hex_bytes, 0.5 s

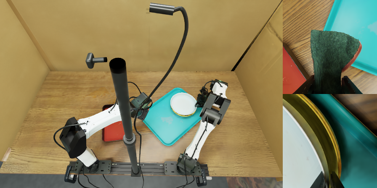R 369 946 557, -37 92 7, 90 38 -21, 3. L -15 812 442, 19 87 45, 86 8 -51, 29. Camera 994, -1 82 57, 100 2 0

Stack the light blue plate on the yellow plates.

82E8347E480A80E7F3FFF6415C685C8F37F5648FFF
